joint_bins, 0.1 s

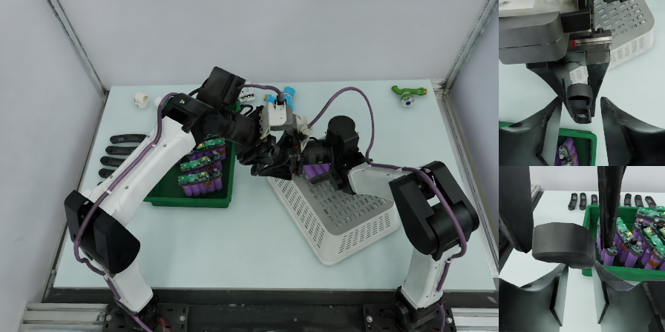R joints 25 105 55 51 -69 2, 312 23 199, -9 100 0, 100 9 -2, 26. L joints -34 100 103 -55 36 44, 306 6 271, 9 -76 -64, -99 -3 -10, 42. Camera -177 4 963, 54 6 -84, 2 -100 -6

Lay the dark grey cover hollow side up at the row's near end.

128 128 128 128 128 128 0 128 128 127 129 128 128 0
